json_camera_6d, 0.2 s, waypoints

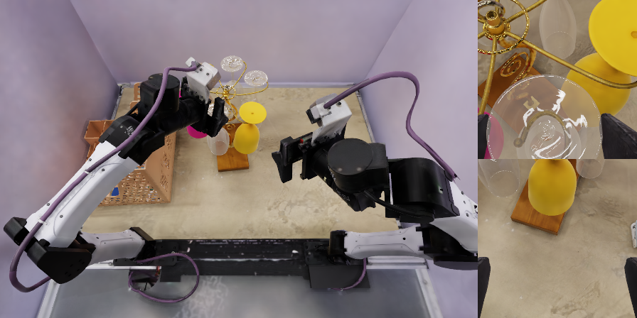R 119 -27 525, -41 -58 70, 90 -38 22, 86. L -64 -127 647, 59 -43 68, 76 57 -31, 69. Camera 859, 0 -48 -88
{"right": {"position": [0.119, -0.027, 0.525], "rotation": [-0.138, -0.726, -0.674, 0.899, -0.377, 0.222], "gripper": 0.086}, "left": {"position": [-0.064, -0.127, 0.647], "rotation": [0.248, -0.700, -0.669, 0.764, 0.566, -0.309], "gripper": 0.069}}

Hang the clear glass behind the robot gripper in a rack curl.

{"right": {"position": [0.119, -0.027, 0.525], "rotation": [-0.138, -0.726, -0.674, 0.899, -0.378, 0.223], "gripper": 0.087}, "left": {"position": [-0.063, -0.126, 0.645], "rotation": [0.233, -0.686, -0.689, 0.764, 0.567, -0.307], "gripper": 0.054}}
